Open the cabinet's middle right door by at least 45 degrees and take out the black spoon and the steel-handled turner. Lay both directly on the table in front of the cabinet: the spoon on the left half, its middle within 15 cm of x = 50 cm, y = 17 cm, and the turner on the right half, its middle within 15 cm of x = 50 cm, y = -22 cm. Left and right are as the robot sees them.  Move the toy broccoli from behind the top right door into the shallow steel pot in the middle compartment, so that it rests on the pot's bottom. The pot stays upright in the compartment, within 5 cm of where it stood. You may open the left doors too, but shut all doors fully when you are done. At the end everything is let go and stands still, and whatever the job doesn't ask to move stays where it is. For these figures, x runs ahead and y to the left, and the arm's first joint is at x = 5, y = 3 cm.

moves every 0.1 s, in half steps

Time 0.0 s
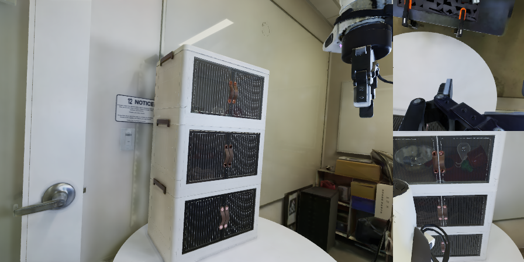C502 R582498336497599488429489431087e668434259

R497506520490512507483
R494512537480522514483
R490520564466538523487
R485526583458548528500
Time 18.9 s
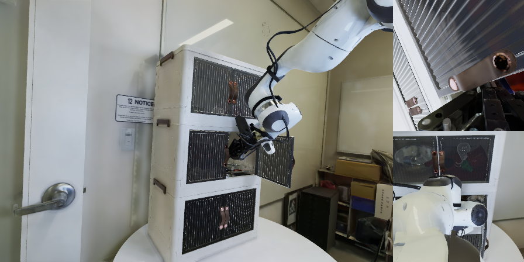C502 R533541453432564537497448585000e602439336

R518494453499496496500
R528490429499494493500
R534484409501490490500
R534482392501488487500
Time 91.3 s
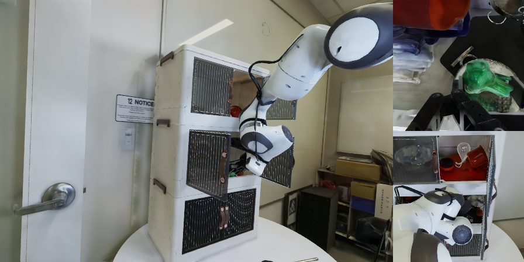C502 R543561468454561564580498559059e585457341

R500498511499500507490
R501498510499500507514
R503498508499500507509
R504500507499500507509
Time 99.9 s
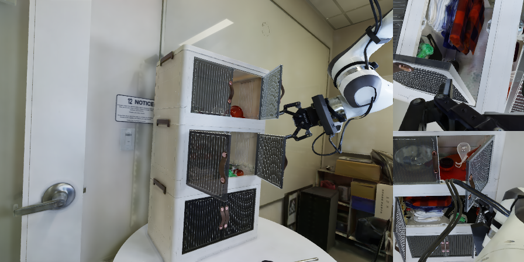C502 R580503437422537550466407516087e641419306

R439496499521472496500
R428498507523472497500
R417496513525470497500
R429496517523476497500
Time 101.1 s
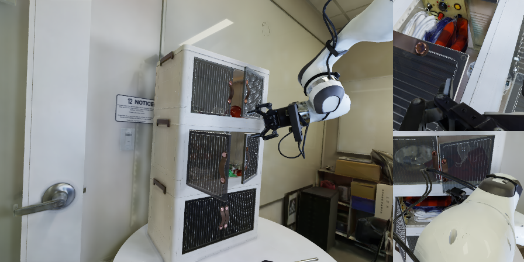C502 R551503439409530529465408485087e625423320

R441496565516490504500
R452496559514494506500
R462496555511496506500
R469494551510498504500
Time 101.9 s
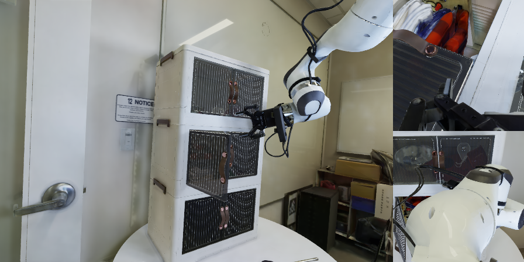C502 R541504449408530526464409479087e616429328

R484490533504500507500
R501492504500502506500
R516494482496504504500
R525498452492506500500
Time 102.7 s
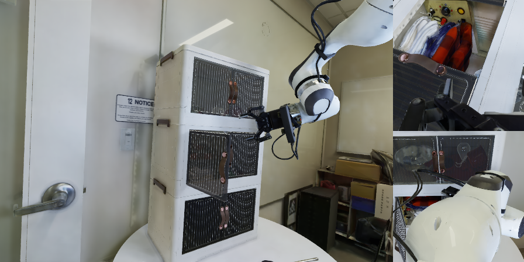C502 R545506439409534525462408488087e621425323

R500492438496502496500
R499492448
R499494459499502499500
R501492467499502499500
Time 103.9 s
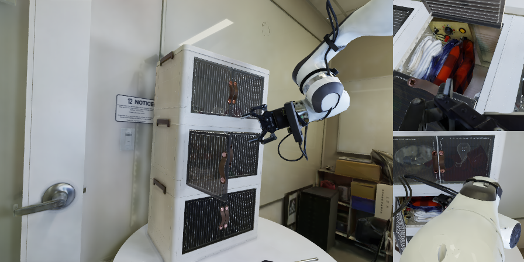C502 R545508428411538525460409493087e627422315

R500490497
R500490497
R500490497
R501494499
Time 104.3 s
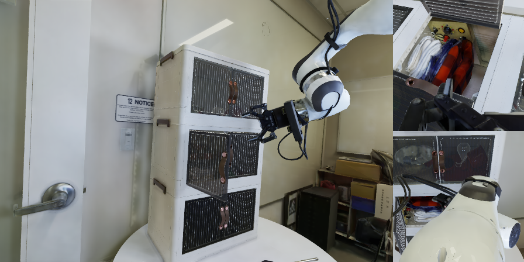C502 R544506427411538525459409492087e628421314

R503496500
hold
R504502501
R503502503
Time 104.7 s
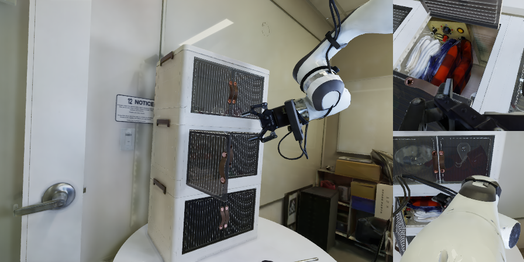C502 R544506427411538525459409492087e628421314

R503502503
hold
hold
hold
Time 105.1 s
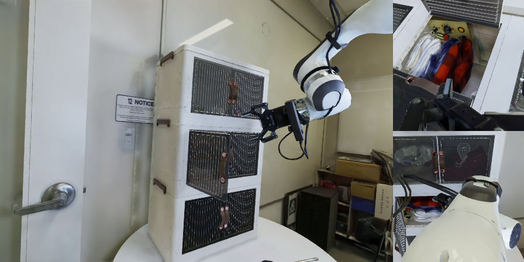C502 R545506427411538526459409491087e628421314

hold
hold
R491506472496500496460
R484512442494500494460
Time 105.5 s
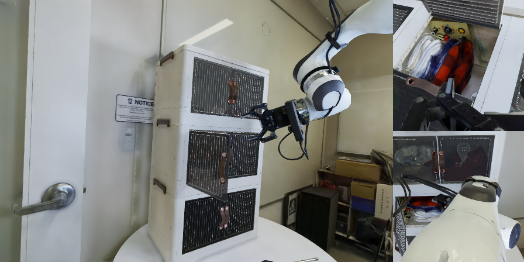C502 R544507426411538525458409492078e629421313

R486510446494500494460
R483506429492502494460
R483504421492502494460
R480508407489502494460
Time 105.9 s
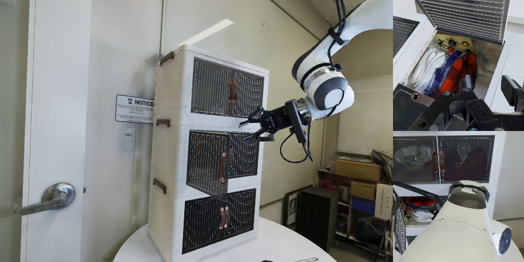C502 R542509417413542524455411493037e632420309

R483504421490502496460
R484504419490504496468
R484506417489504494478
R480508407489506494488
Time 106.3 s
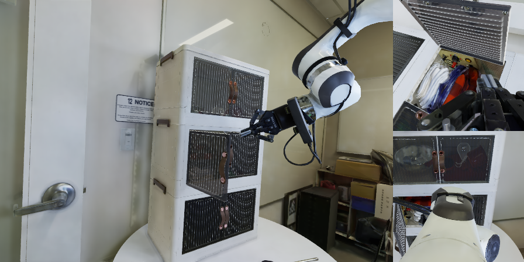C502 R539511405414547522451413495001e636419304

R482504422489506497500
R482504419489506497500
R480506418487506499500
R477510410486506497500
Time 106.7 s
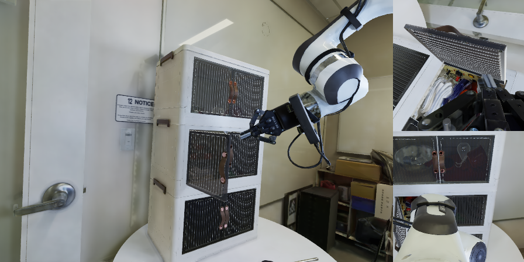C502 R536513394416551521448415498000e640419300

R479506425487506499500
R467506428490508499500
R456506431490508499500
R452510432492506500500
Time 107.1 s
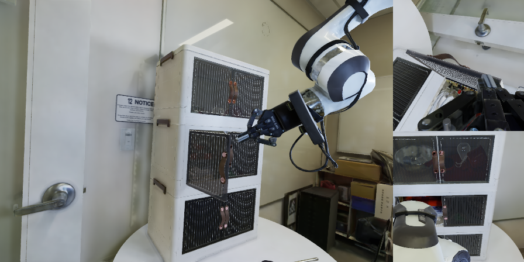C502 R531515383417553520446416501000e642419297

R438512435492506500500
R429514444494506500500
R429514455496504501500
R417516476
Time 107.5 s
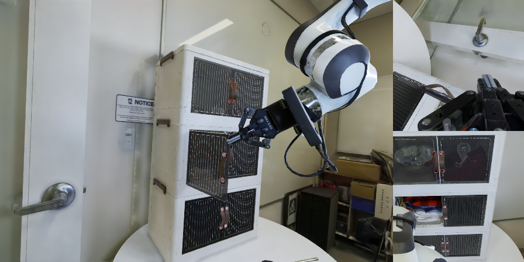C502 R522515373417553519447415502000e639419296

R407518494
R414518533497506497500
R422518564497506497500
R469518579497506497500
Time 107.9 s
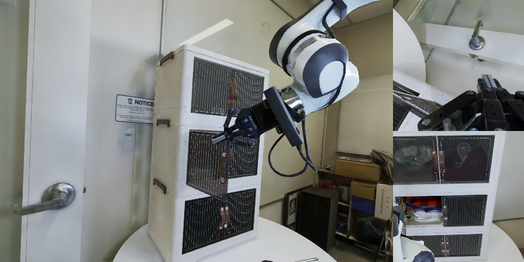C502 R513516374417553519447415502000e632419300

R510516583497506497500
R530512569496506499500
R545504565494504503500
R551500559493502504500
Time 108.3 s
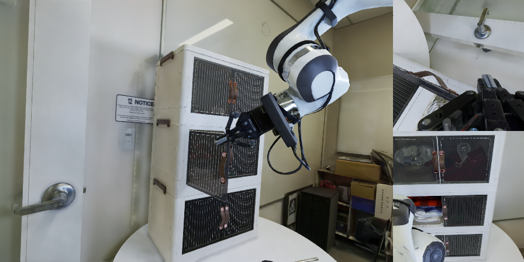C502 R518517385419554521445417502000e629419303

R547502547493502504500
R548502551493502504500
R548500557493500504500
R538498549493500504500
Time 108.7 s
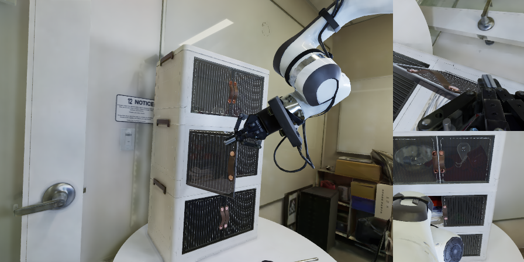C502 R526518394419554522445417502000e631419304

R540498559493502504500
R538500566493502504500
R530500561493502504500
R524502575493506504500
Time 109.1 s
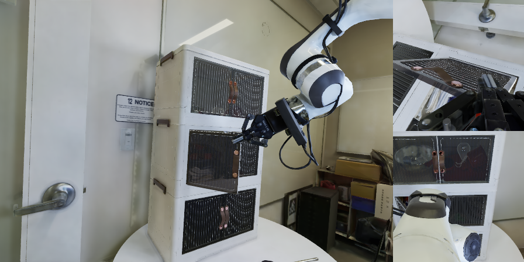C502 R533517402418553522446416502000e632419305

R516504586494510506500
R507506581494510506500
R500510591494512506500
R496510598496514507500
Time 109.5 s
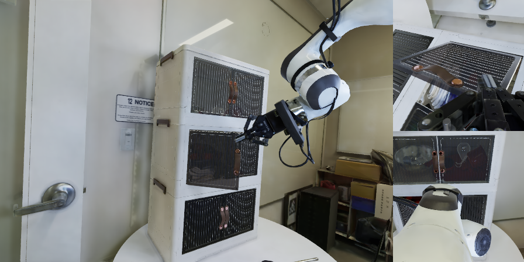C502 R537517412419552526447415504000e629420309

R492508591496512507500
R485506598496514507500
R480506602497516508500
R472504605496518510500
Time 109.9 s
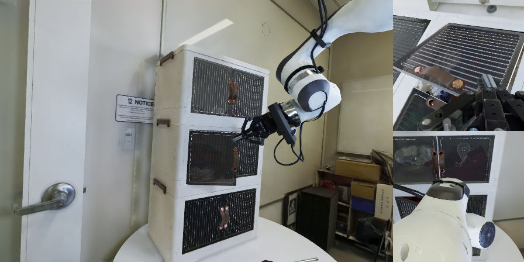C502 R537517422420551530448415507000e624422313

R468506603496518510500
R466506588497514508500
R468506575497512508500
R470506561496510507500
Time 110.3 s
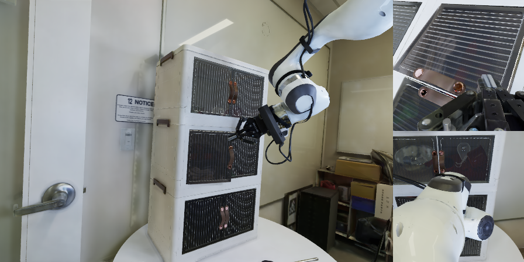C502 R534517433421550535450414510000e617425319

R473504555496508507500
R475502551496508507500
R475500548499508507500
R475500548499508507500
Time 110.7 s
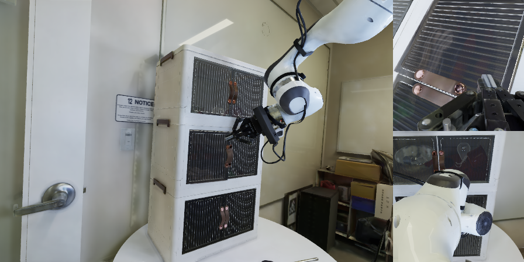C502 R532517438421549537451413511000e614426322

R475502545497506506500
R479502538497506506500
R483502531497506506500
R499500507497506506500
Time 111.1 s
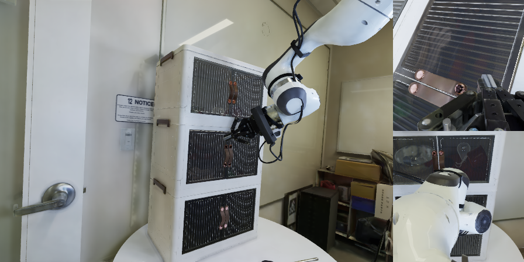C502 R531517440421549537451413511000e613427323

R514498486497506506500
R534496463497504506540
R551494441497504506540
R549486439497504506540
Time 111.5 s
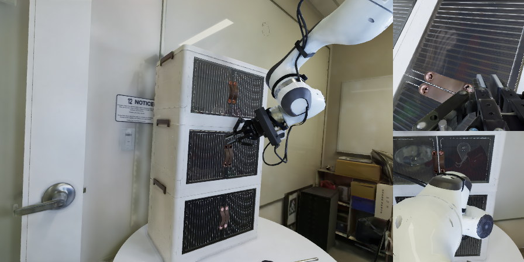C502 R534519436421550537451414513018e616426321

R558478433497502508540
R562476429497502508540
R564480431497502506540
R551482443497502506540
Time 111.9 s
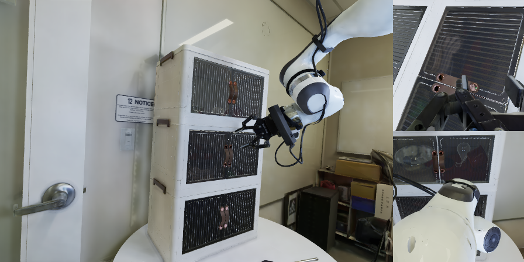C502 R542517428421548537453413514056e624422315

R545484449497500506535
R541488456497500503526
R537492460497500503516
R534492466497500503506
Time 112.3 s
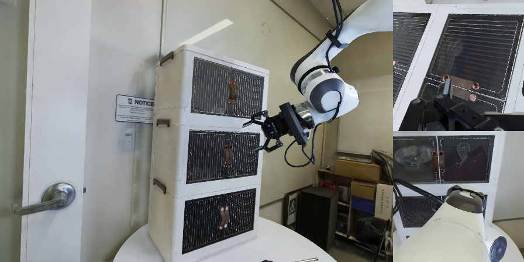C502 R548516422420548536455412515087e630420310

R528492472
R524492476
R521494479
R521494482
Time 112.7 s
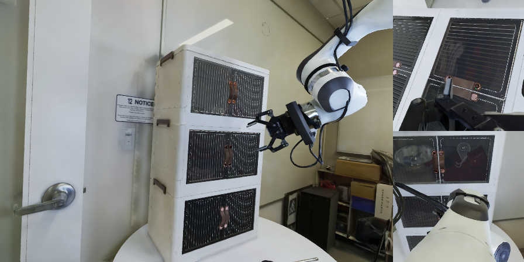C502 R550515419420547536455412515086e633420307

R523494483
R520494486
R516496490
R511496494
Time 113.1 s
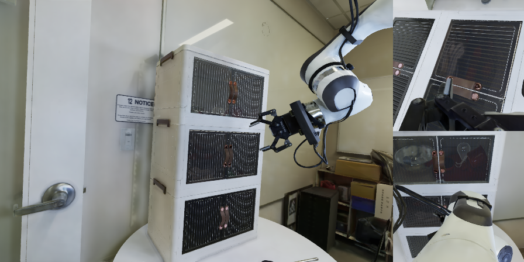C502 R552515417419547536455412515086e636419306

R508498497
R507498499
R508500500
R507498499
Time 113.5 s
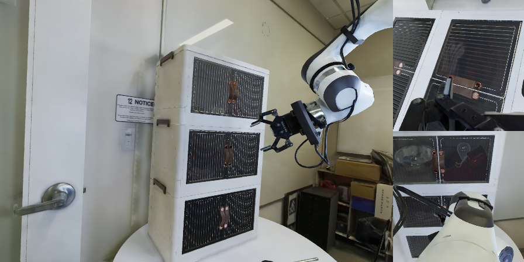C502 R553515417420547536455412516086e636419305

hold
hold
R497500497
R494500497
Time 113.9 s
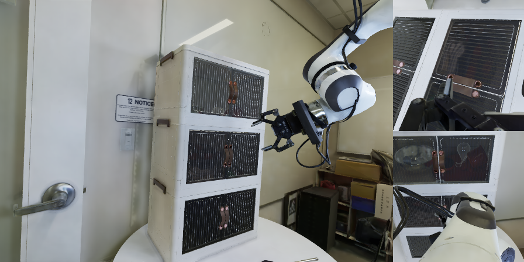C502 R554514417419547536456412516086e637419305

R496502499
hold
hold
hold
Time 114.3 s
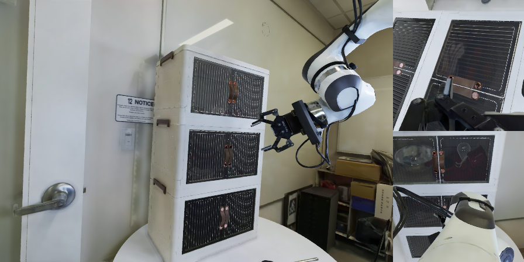C502 R553515416419547536455412515086e637419305

hold
hold
hold
hold
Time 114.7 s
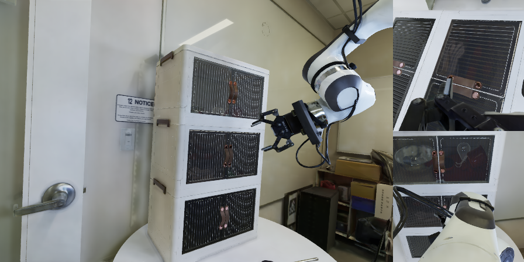C502 R553515416419547536455412515086e637419305

hold
hold
hold
hold
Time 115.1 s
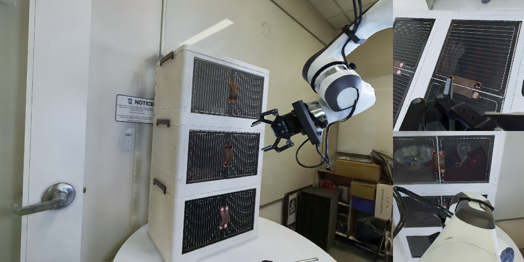C502 R553515416419547536455412515086e637419305

hold
hold
hold
hold
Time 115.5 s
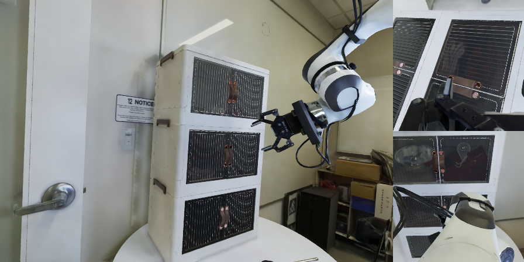C502 R553515416419547536455412516086e637419305

done
